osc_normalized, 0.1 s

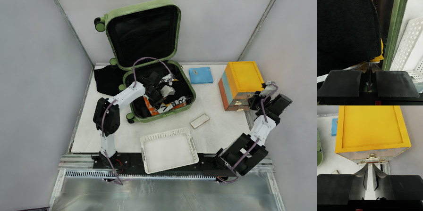R 310 -484 193, 90 -3 -43, -4 -100 -2, 9. L 307 34 108, -1 -46 -89, -91 -36 20, 0. Camera -161 2 956, 49 3 -87, 1 -100 -3

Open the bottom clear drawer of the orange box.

[-0.001, -0.010, -0.075, 0.007, 0.003, 0.036, 0.78, 0.018, 0.024, 0.082, -0.018, -0.035, 0.003, 1.00]
